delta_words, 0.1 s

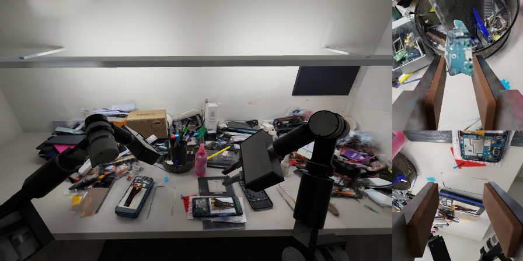R 92 405 417, -60 76 25, -7 26 -96, 31. L -151 448 583, 35 76 55, 69 19 -70, 18. Base. Camera 557, 0 50 86, 100 0 0

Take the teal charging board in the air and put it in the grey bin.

R close 1 L left 2 down 1 away 4 ccw 1 tipright 1 close 4 B500500500
